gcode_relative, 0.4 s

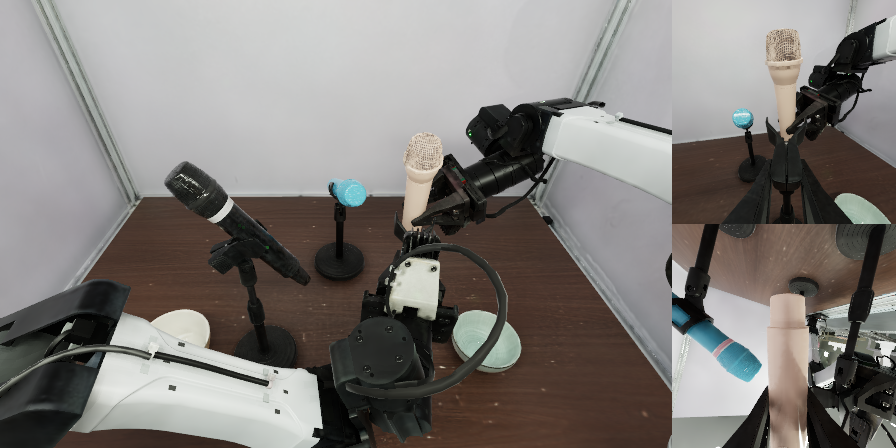R 348 -118 249, -21 90 -39, -91 -32 -25, 32. L 234 -90 255, 97 -20 10, -20 -98 -2, 28. Camera -86 8 581, 77 -1 -63, -1 -100 0

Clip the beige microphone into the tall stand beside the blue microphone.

T1 G91 G1 X-20.5 Y2.8 Z-8.4 A0.0 B-0.6 C-0.3 S0.0
T2 G91 G1 X0.0 Y0.0 Z0.0 A0.0 B0.0 C0.0 S0.0
